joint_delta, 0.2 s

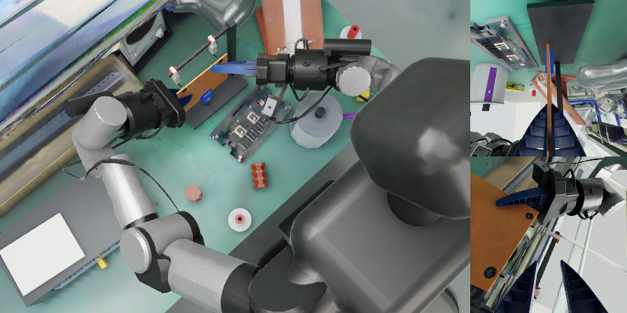R joints -3 -29 24 -116 -71 15 101, 430 -13 294, 69 72 -8, -31 40 86, 32. L joints -53 32 -25 -53 91 79 -6, 462 60 180, -1 -72 -69, 100 -2 1, 4. Camera 124 212 1202, 14 -13 -98, -67 -74 0

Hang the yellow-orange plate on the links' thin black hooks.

L485494502528502502513496
